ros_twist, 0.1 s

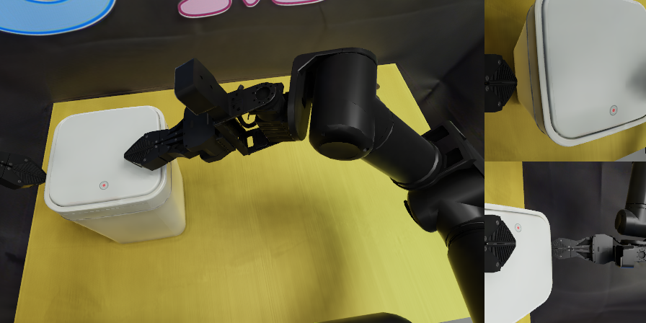R 410 176 343, 7 89 -45, 100 -7 0, 0. L 440 391 257, -4 -50 -87, -100 8 0, 0. Camera 141 32 788, 46 -7 -88, -14 -99 0

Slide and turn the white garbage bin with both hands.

right_twist: {linear: {x: 0.041, y: -0.134, z: -0.025}, angular: {x: 0.03, y: -0.02, z: -0.25}}
right_gripper: {position: 0.000}
left_twist: {linear: {x: 0.002, y: -0.001, z: -0.003}, angular: {x: 0.00, y: 0.00, z: 0.00}}
left_gripper: {position: 0.000}
